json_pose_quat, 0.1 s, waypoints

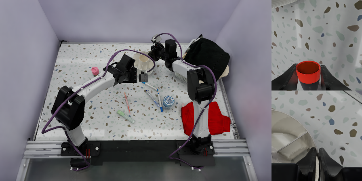R 579 -82 97, 70 62 -35, 67 -74 2, 6. L 382 71 127, 50 -31 -81, -85 -1 -53, 26. Camera -149 42 945, 47 -3 -88, -1 -100 3
{"right": {"position": [0.579, -0.082, 0.097], "rotation": [0.196, -0.765, -0.302, -0.534], "gripper": 0.006}, "left": {"position": [0.382, 0.071, 0.127], "rotation": [0.085, -0.644, 0.699, -0.299], "gripper": 0.026}}

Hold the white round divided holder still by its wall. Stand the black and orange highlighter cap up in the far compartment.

{"right": {"position": [0.580, -0.075, 0.097], "rotation": [0.209, -0.758, -0.315, -0.531], "gripper": 0.000}, "left": {"position": [0.468, 0.024, 0.204], "rotation": [0.016, -0.720, 0.540, -0.437], "gripper": 0.000}}
